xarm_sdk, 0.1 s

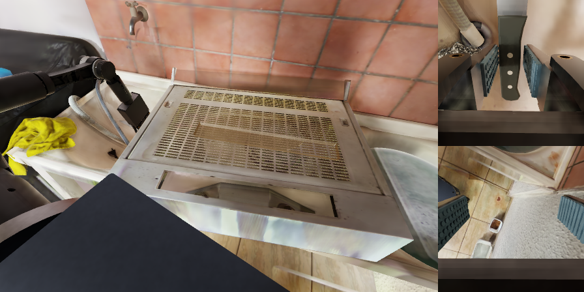R 355 -499 259, 30 -1 -95, 60 -77 20, 84. L 523 668 -116, 25 2 -97, 96 12 26, 26. Base. Head 32 47. Camera 100 31 528, 58 37 -72, 54 -84 0
right.set_servo_cartesian([354.7, -498.9, 258.7, 168.3, -13.5, 40.5])
right.set_gripper_position(850)
left.set_servo_cartesian([522.6, 667.6, -116.1, 165.2, 0.5, 97.1])
left.set_gripper_position(264)
base.move(0.0, 0.0, 0.0)
head.move(32.3, 46.6)

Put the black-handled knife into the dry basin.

right.set_servo_cartesian([354.8, -498.9, 258.7, 168.4, -13.5, 40.5])
left.set_servo_cartesian([522.9, 667.6, -126.5, 165.3, 0.4, 97.1])
left.set_gripper_position(206)
head.move(32.2, 46.6)
